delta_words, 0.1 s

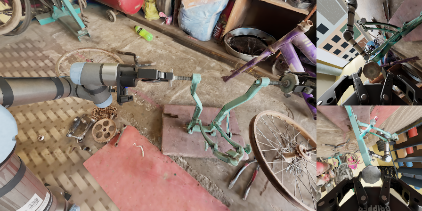R 413 345 323, -100 0 7, -7 -35 -94, 64. L 39 344 350, 100 1 -6, 4 77 63, 69. Camera 751, -1 82 57, 100 1 0

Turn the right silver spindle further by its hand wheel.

R left 1 near 1 tipnear 5 tipleft 1 open 12 L right 0 tipnear 32 tipleft 2 close 1
